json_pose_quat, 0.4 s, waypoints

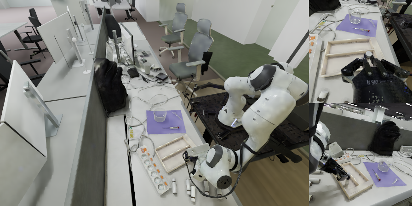R 415 175 71, 1 -77 -63, -100 -2 1, 22. Camera 746 550 931, -18 -71 -68, -97 25 -1
{"arm": {"position": [0.415, 0.175, 0.071], "rotation": [0.303, 0.646, -0.632, 0.301], "gripper": 0.022}}

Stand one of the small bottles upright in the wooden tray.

{"arm": {"position": [0.413, 0.166, 0.072], "rotation": [0.312, 0.634, -0.635, 0.312], "gripper": 0.000}}
